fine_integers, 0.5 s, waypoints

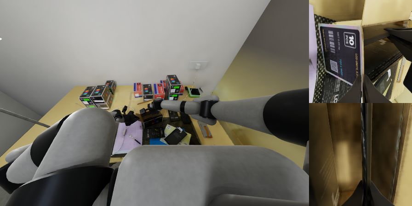R 533 75 86, 20 9 -98, 89 40 22, 5. L 449 187 125, 43 -64 -64, 23 -60 76, 3. Base. Camera 64 58 702, 69 0 -72, 0 -100 0
53250,7539,8646,16408,25229,2751,469,44946,18714,12547,22340,5032,3877,258,0,0,0

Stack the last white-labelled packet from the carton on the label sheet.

52925,7315,11592,16248,25198,2818,0,44936,18678,12584,22339,5031,3876,10,18,0,2
